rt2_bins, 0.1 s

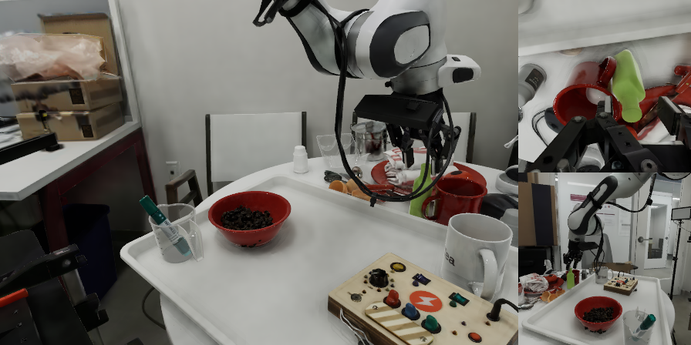R 806 -73 122, 24 -3 -97, 9 100 0, 47. Camera 156 -364 403, 58 71 -39, 76 -65 -6

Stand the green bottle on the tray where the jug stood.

0 128 128 128 127 128 128 234
